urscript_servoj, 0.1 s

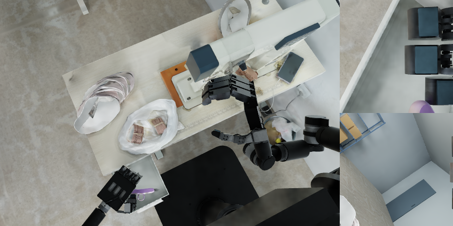R joints 113 -73 -144 -101 72 -61 -32, 294 -39 447, 26 92 -30, -96 20 -21, 80, tips -112 -54 138, -135 -143 137, -110 -164 136, -85 -182 129. L joints -80 -13 -21 107 125 -47 27, 237 310 -15, -8 8 -99, 91 -39 -11, 9, tips -112 70 127, -101 101 120, -63 101 115, -41 119 108. Camera 164 165 1211, 26 -12 -96, -43 -90 0
servoj([1.9657, -1.2785, -2.5160, -1.7695, 1.2640, -1.0724, -0.5591]) # right
rq_move(76) # right
set_thumb([-0.112, -0.054, 0.138]) # right
set_index([-0.135, -0.143, 0.137]) # right
set_middle([-0.110, -0.164, 0.136]) # right
set_ring([-0.085, -0.182, 0.129]) # right
servoj([-1.3909, -0.2264, -0.3671, 1.8701, 2.1738, -0.8268, 0.4747]) # left
rq_move(235) # left
set_thumb([-0.112, 0.070, 0.127]) # left
set_index([-0.101, 0.101, 0.120]) # left
set_middle([-0.063, 0.101, 0.115]) # left
set_ring([-0.041, 0.119, 0.108]) # left

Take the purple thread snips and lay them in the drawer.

servoj([1.9648, -1.2829, -2.5165, -1.7587, 1.2642, -1.0771, -0.5571]) # right
rq_move(77) # right
set_thumb([-0.112, -0.055, 0.138]) # right
set_index([-0.136, -0.144, 0.137]) # right
servoj([-1.3827, -0.2504, -0.3669, 1.8206, 2.2018, -0.8450, 0.4509]) # left
rq_move(238) # left
set_thumb([-0.113, 0.070, 0.127]) # left
set_index([-0.101, 0.102, 0.120]) # left
